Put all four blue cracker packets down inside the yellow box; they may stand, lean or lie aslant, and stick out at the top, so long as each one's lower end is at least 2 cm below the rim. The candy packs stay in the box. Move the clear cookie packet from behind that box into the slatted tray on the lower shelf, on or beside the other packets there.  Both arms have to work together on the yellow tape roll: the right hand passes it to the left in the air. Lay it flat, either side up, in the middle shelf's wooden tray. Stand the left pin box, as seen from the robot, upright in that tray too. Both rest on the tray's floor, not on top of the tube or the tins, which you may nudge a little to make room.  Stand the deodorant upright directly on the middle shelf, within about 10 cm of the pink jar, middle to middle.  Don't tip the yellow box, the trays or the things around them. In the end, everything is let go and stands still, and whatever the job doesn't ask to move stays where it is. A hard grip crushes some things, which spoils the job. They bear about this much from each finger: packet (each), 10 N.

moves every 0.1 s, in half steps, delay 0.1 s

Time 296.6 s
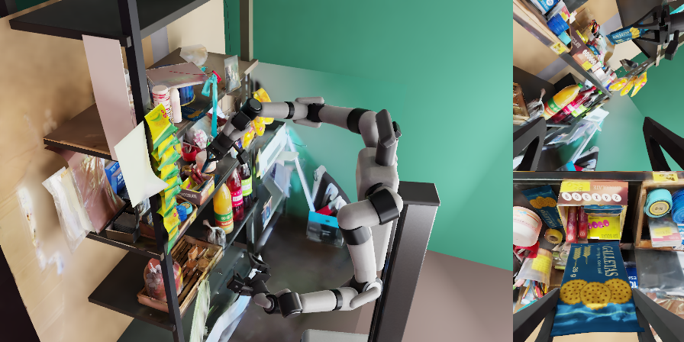C534 R460745630451582529459507409059e559714660 L488789539457484589557419514081e588797519

R496492498
R498496500
hold
hold
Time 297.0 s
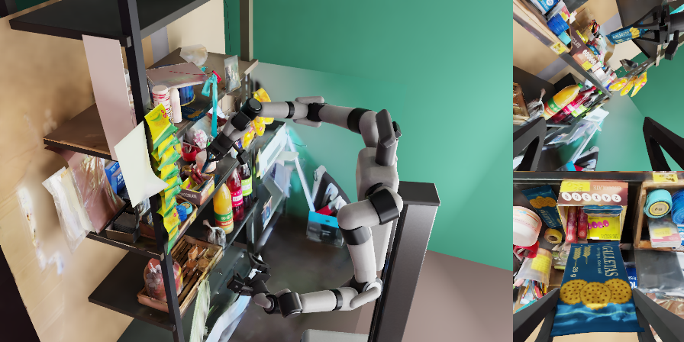C534 R460745630451582529459508409059e559714660 L488789539457484589557419514081e588797519

hold
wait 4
R479508507
R459516513498498500500
R450528516
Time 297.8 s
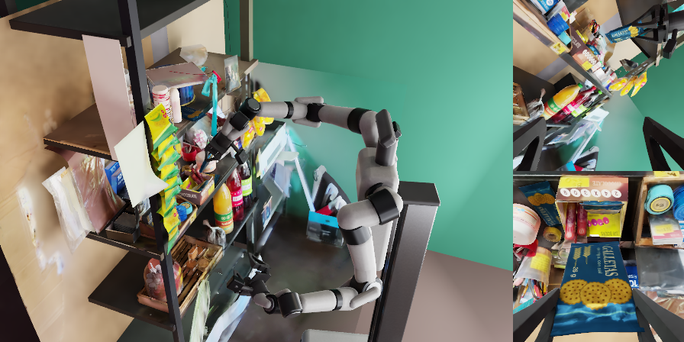C534 R458745631450582529459507409059e558714660 L488789539457484589557419514081e588797519

R449536512498494498500e470506465
R459548509e474510471
R471550507
R476548499
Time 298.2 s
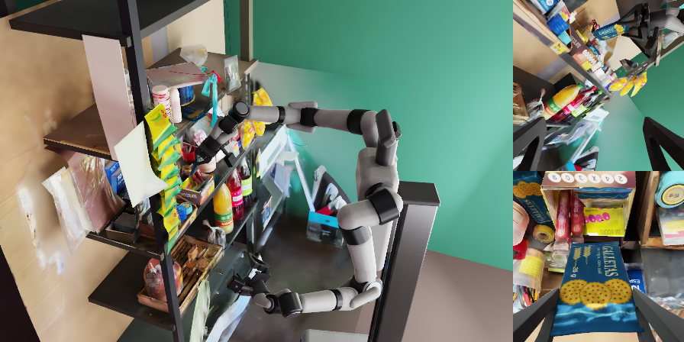C534 R448753636450582528460506409059e552716653 L488789539457484589557419514081e588797519

R478548499
R484544502
R490542497
R493534495
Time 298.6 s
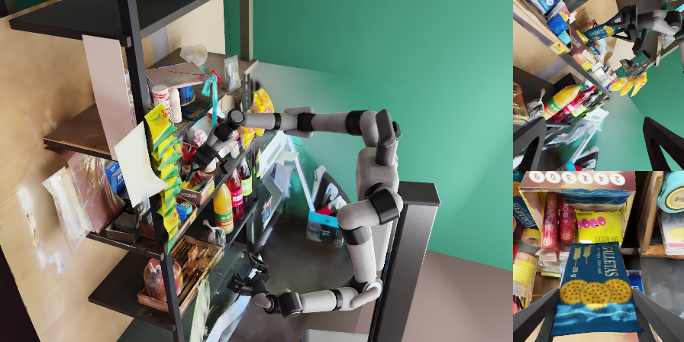C534 R444759636449582528460506408059e550720651 L488789539457484589557419514081e588797519

R496534496
R496538502
R496542504
R498540504
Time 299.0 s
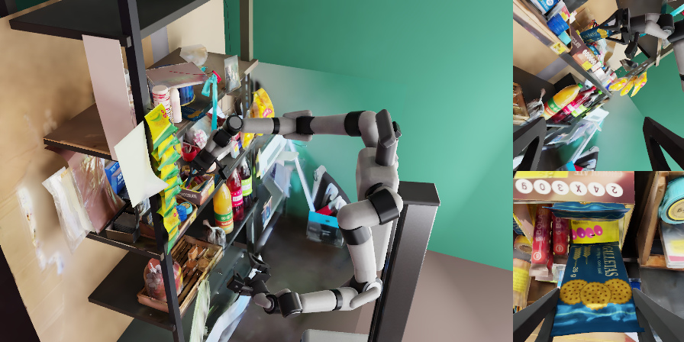C534 R442765636449582527461506408059e549723650 L488789539457484589557419514081e588797519

R500538502
R500526500
R502514500
R502506498
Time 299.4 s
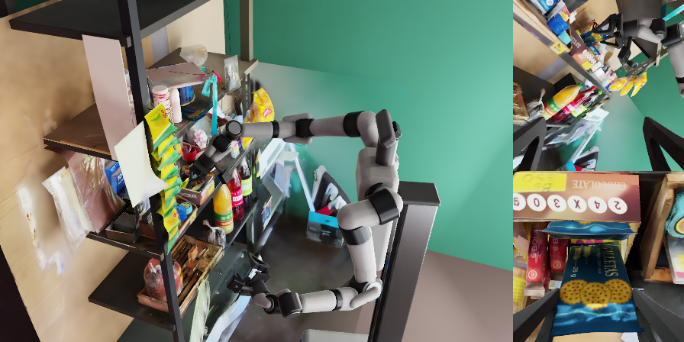C534 R442772637449582527461506408059e548726649 L488789539457484589557419514081e588797519

R502504498
R502504498
R502504500
hold
R500502500500500500523
R500502500500500500523
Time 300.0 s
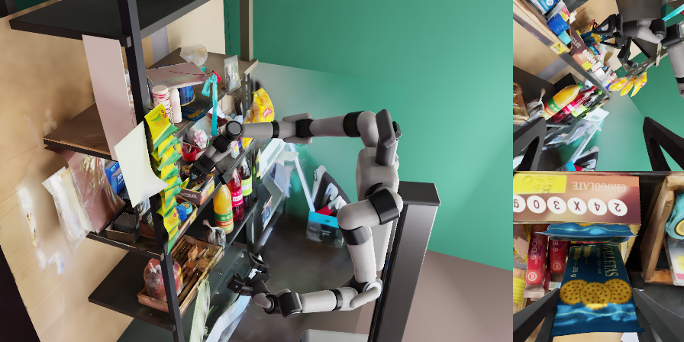C534 R442772637450582527461506408064e548726649 L488789539457484589557419514081e588797519

R500502500500500500513
hold
hold
hold
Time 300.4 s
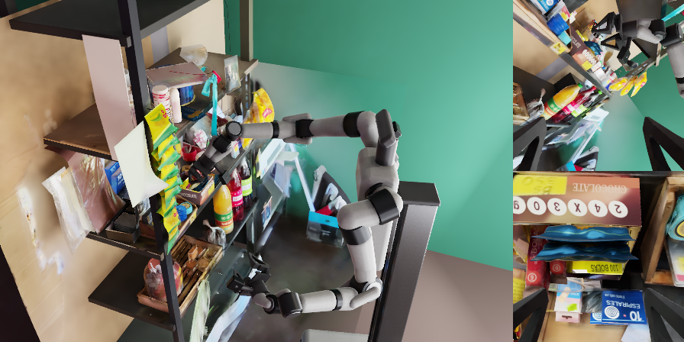C534 R442772637450582527461506408081e549726650 L488789539457484589557419514081e588797519

R513478492
R524458485
R527450489490506501500
R520450500480512504500
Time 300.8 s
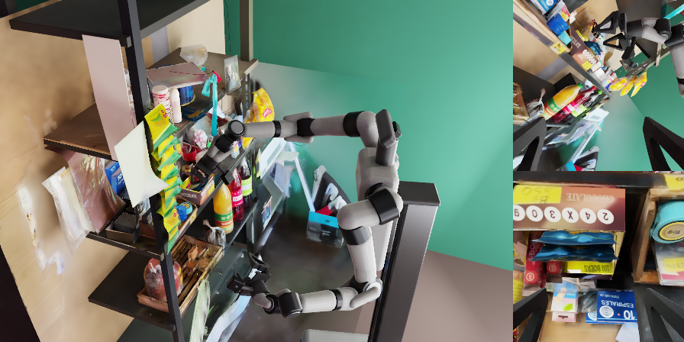C534 R445769632450583524462504408081e550726652 L488789539457484589557419514081e588797519

R516452498463518508500
R511454493449524512500
R513464494445526514500
R513470492444524517500
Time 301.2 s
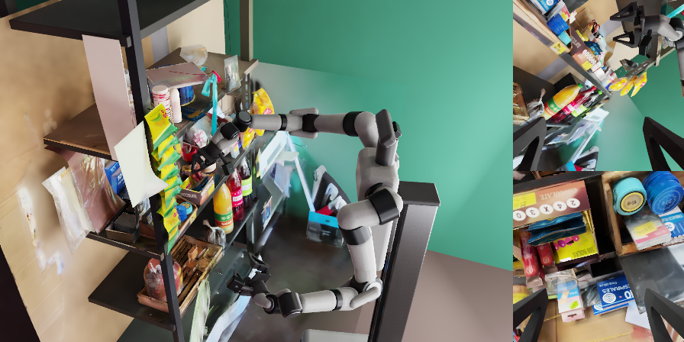C534 R447758629445583506451474417081e556726659 L488789539457484589557419514081e588797519

R513468488444524521500
R511466489444528521500
R511470487444528521500
R511472489446528522500
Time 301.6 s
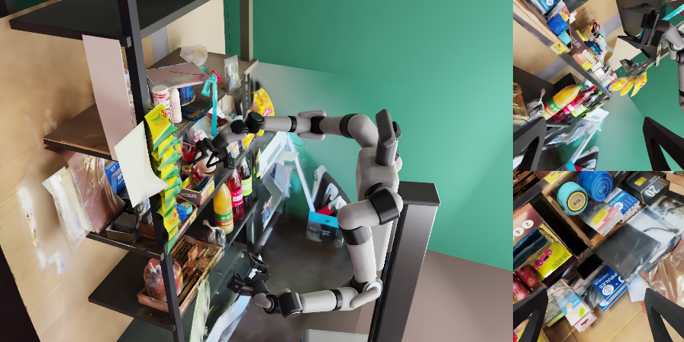C534 R449750625431571485446436446081e565733667 L488789539457484589557419514081e588797519

R511472489446528524500
R511472487446528524500
R509470487446530524500
R508468485448530524500
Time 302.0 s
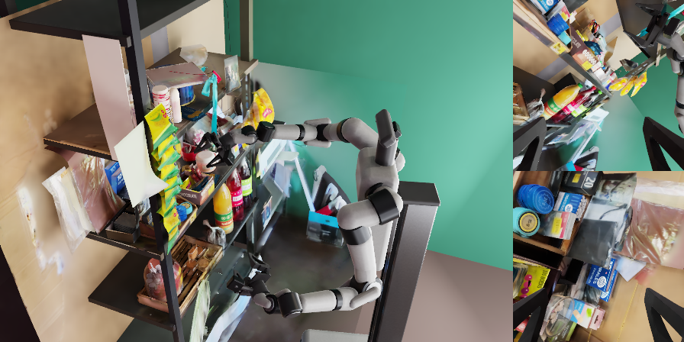C534 R450743623415548478453412487081e570744669 L489789539457484589557419514081e588797519

R508464481446530524500
R508460481446530524500
R506456485446532524500
R506452485446532524500
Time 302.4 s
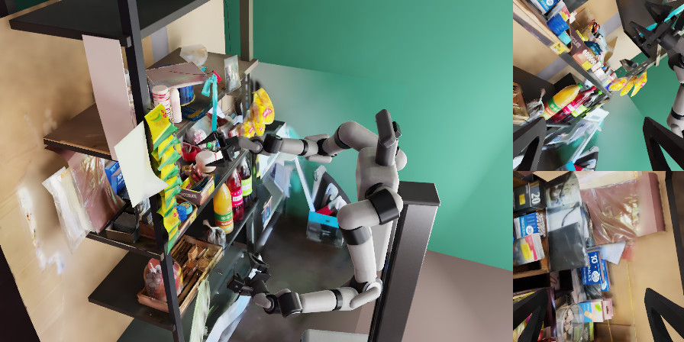C534 R451736620404525486472409531081e570758662 L489789539457484589557419514081e588797519

R508450485446532524500e467554425
R511448487446532522500e462546414
R509442491444532521500
R509438491444532521500
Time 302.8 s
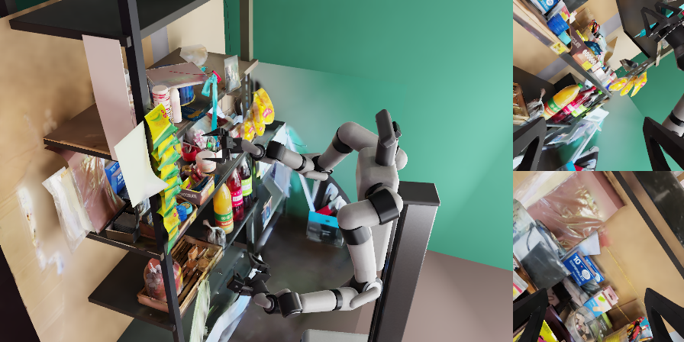C534 R453727619400506505499425566081e563769646 L489789539457484589557419514081e588797519

R509434495444532519500
R510434499444532517500
R512428503442532517500
R513424509441532515500
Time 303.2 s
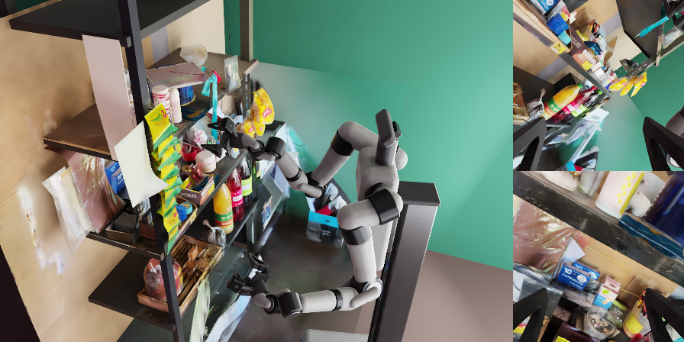C534 R455716619403499526523453585081e554772624 L488789539457484589557419514081e588797519

R512424515445528510500
R510426515451524508500
R509436509463518508500e479428402
R506454503474510505500e489442427
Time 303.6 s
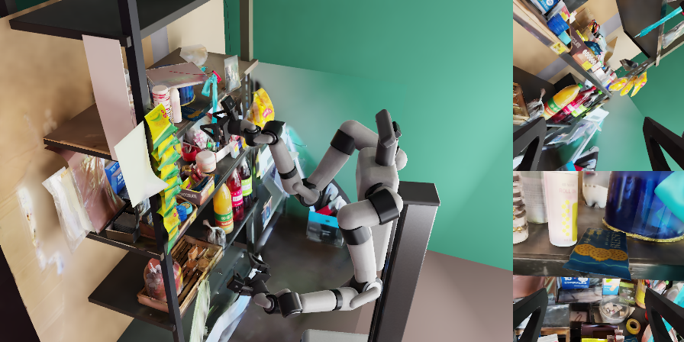C534 R458701622412507547546492588081e546761596 L488789539457484589557419514081e588797519

R502478502488504501500
R498494504
hold
R496502502
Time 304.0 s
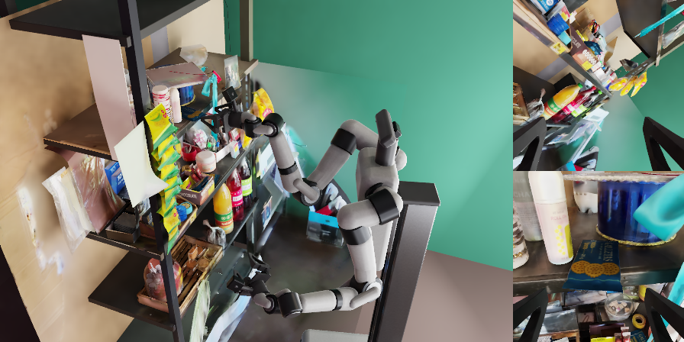C534 R459696622413509549549500587081e545754588 L488789539457484589557419514081e588797519

hold
hold
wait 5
R485506508495500495500
R472516517493500489500
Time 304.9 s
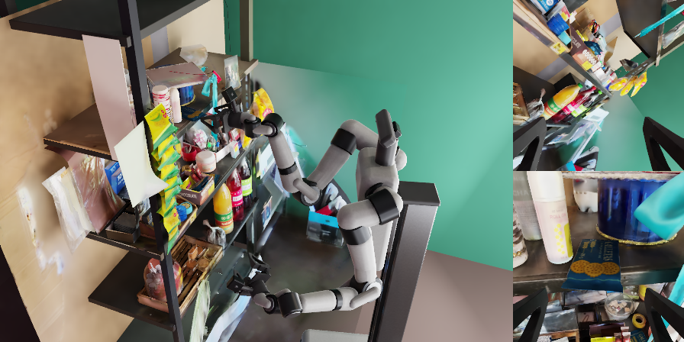C534 R458697623414510549549499587081e544754588 L488789539457484589557419514081e588797519

R468512516493500491500
R475494507
R475494507
R473500509
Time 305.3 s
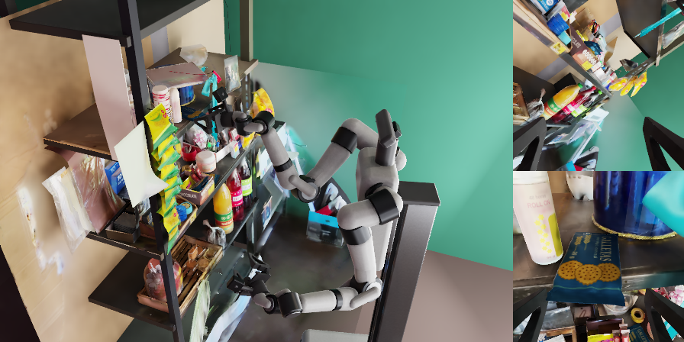C534 R452701627415517550550499586081e543750588 L488789539457484589557419514081e588797519

R475500507
R477496507
R486492502498498502495
R488490499500498502495
